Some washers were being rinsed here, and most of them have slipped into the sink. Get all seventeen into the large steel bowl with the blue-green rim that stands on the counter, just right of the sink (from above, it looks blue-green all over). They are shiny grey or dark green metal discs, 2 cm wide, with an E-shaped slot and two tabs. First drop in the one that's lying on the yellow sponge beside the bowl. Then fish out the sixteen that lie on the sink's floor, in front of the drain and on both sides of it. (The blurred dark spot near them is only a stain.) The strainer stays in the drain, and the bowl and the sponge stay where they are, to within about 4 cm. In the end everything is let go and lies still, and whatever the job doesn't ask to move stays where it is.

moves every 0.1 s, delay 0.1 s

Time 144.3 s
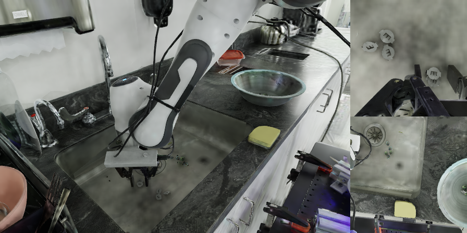C531 R468643377500600495400500500040e555502367

R498502504506500499500
R498502504505500499500
R499502502504500500500
R500502502
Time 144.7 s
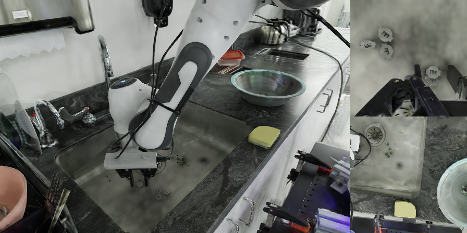C531 R467644378500600498400500500040e555502366

R501501502
R501500502
hold
hold
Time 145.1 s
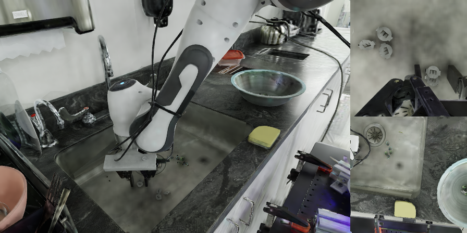C531 R467644378500600500400500500040e554502365

hold
hold
hold
R501500499500500500460
R501500499500500500460
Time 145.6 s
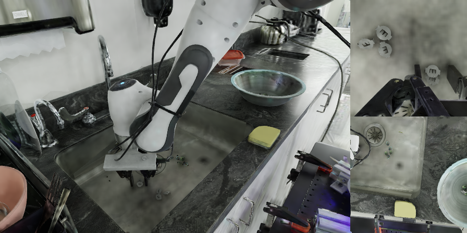C531 R467644378500600500400500500036e554502365

R501500499500500500463
R501500499500500500473
R501500499500500500479
R501500499500500500479
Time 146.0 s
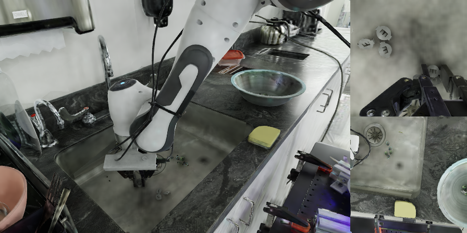C531 R467644378500600500400500500021e554502365

R501500499500500500479
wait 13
R501485499
R501470500
R509448506
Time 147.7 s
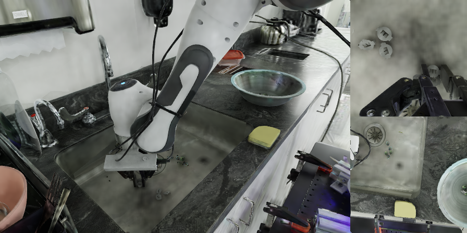C531 R467644378500600500400500500021e555501365

R518429513
R534422522
R533439518
R542444521498499498490
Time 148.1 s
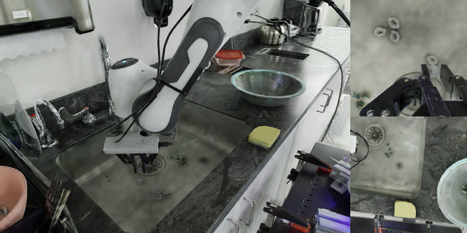C531 R470628382499600502400499501021e561491364

R548449523497498498490
R555447527497498498490
R560444532496498499490
R563443533497498500490
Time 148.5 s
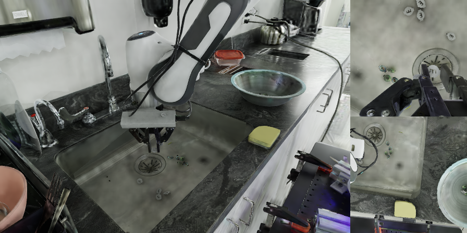C531 R483615390500600503400500501021e573479364

R557449528497498500490
R550456522497498500490
R543463518497498500490
R538468517497498501490
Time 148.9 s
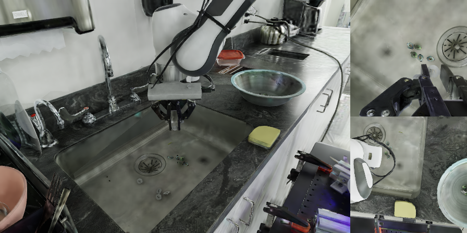C531 R500602401501600502400501501021e588468363

R537470518497498501490
R537471520497498501490
R537470522497498501490
R536470522497498501490
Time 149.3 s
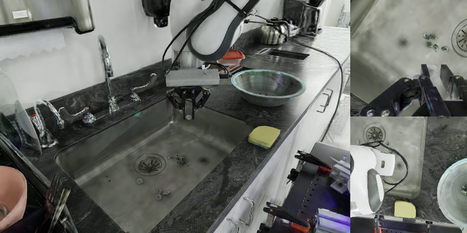C531 R511596407501600502400501501021e596464360

R536471522497498501490
R536471522497498501490
R536473522497498501490
R536473522498498502490
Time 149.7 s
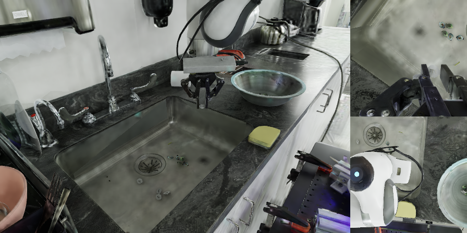C531 R521591413502600502400502501021e603461358

R536475522498498502490
R536476522497498502490
R537477523497498502490
R536477523497498502490
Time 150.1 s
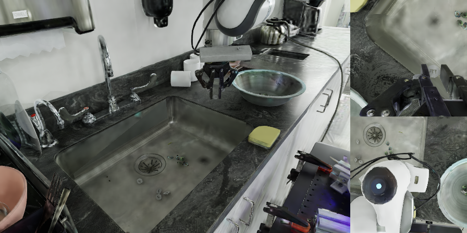C531 R534586421502600502400502502021e610459356

R536479524498498502490
R536480524498498502490
R536481524498497502490
R537482525498497502490
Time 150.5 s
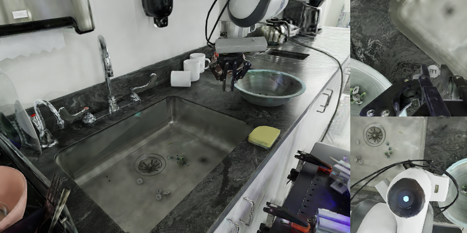C531 R544584427502600501400502502021e615458354

R537484526498497502490
R538486526498497502490
R538489527499497502490
R538491527499497502490
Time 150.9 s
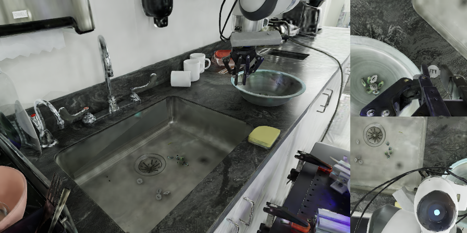C531 R555582434501600501400501502021e619458353

R538493528499497501490
R538495529499497501490
R537499529500497501490
R537502530500497501490
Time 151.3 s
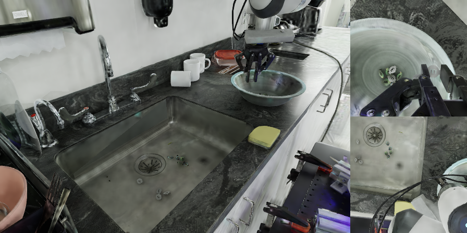C531 R567582441501600499400501502021e621458354

R536508531500497501490
R535513533501497501490
R533519534501497501490
R531524534501497501490
